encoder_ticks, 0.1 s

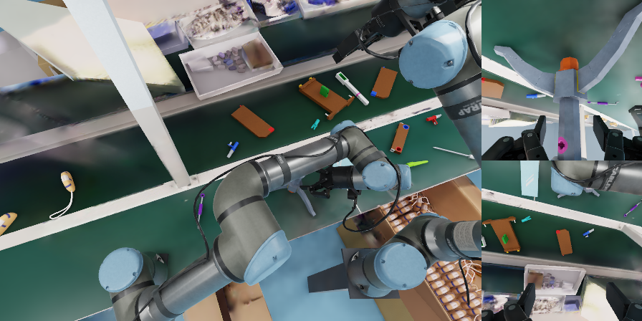R joints -56 -78 -78 -90 95 182, 448 -218 549, 27 30 -92, -56 82 10, 88. L joints -153 -145 -46 -127 125 25, 303 -174 126, 23 79 -57, -97 26 -3, 64. Camera -80 39 1008, 46 1 -89, -1 -100 -2
1408,1166,1159,1027,3125,4115,88,303,402,1524,599,3474,2329,64

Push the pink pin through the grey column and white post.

1408,1166,1159,1027,3125,4115,88,301,398,1533,592,3472,2327,88
